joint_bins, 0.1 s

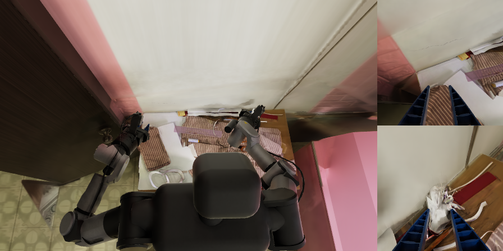R joints -33 -25 38 -68 17 65 8, 510 -300 19, 61 -45 -66, -67 -74 -11, 34. L joints 9 53 0 -128 -133 -46 -95, 404 266 191, 73 -29 -62, -37 -93 0, 30. Camera 10 47 1307, 33 1 -94, -2 -100 -2

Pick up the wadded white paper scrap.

128 127 128 125 127 130 127 75 128 128 128 128 128 128 128 76
